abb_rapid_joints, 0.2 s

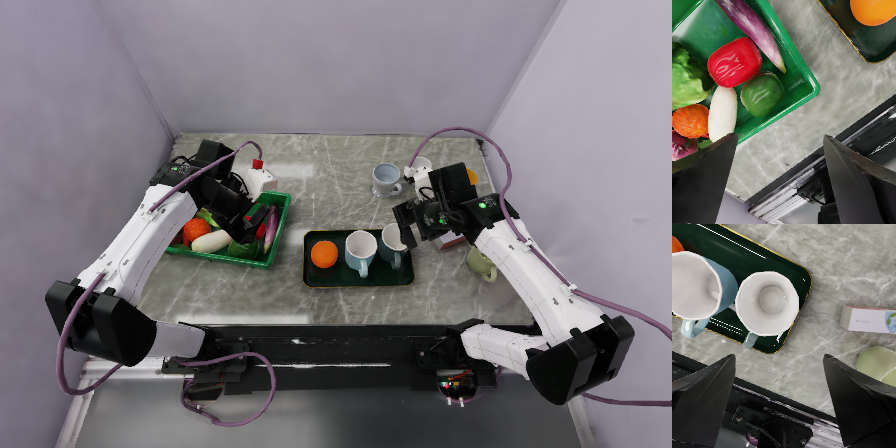R joints 20 68 63 -52 -3 -6, 257 -210 198, 50 23 -84, 45 -89 2, 88. L joints -16 81 76 -65 12 29, 271 216 199, 29 -29 -91, -72 -70 -1, 88. Camera -124 9 863, 51 -3 -86, -2 -100 2
T_ROB_R: MoveAbsJ [20.0,68.2,63.3,-52.4,-2.5,-5.6], vmax, fine, tool0;
T_ROB_R: g_MoveTo 87.7;
T_ROB_L: MoveAbsJ [-15.6,80.7,76.4,-65.2,11.5,28.6], vmax, fine, tool0;
T_ROB_L: g_MoveTo 87.9;

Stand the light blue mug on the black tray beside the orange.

T_ROB_R: MoveAbsJ [16.6,67.3,63.2,-54.9,-6.8,-10.4], vmax, fine, tool0;
T_ROB_R: g_MoveTo 88.2;
T_ROB_L: g_MoveTo 88.2;
